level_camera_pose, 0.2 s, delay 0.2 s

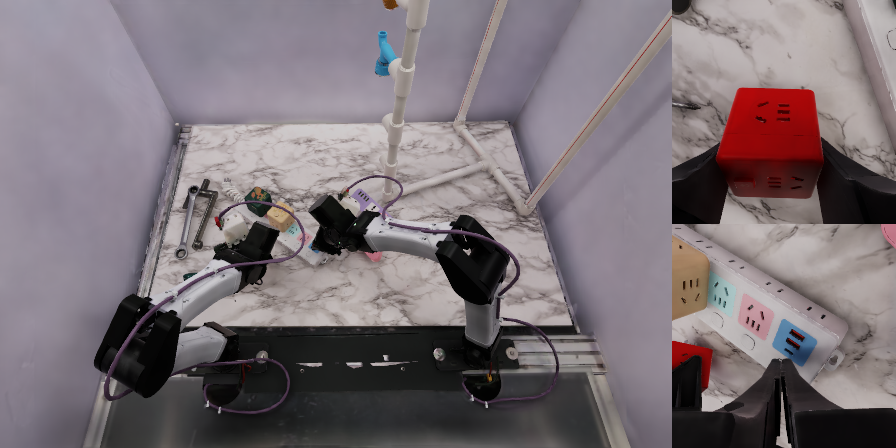R -51 895 451, -36 81 46, 84 50 -21, 0. L -244 907 412, -41 68 61, 84 2 54, 60. Camera 952, 0 87 50, 100 0 0
R487724363464581546584550479000 L439727353459568561584502554060

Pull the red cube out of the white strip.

R480718368458581541582553481000 L438728356457563564583500555082
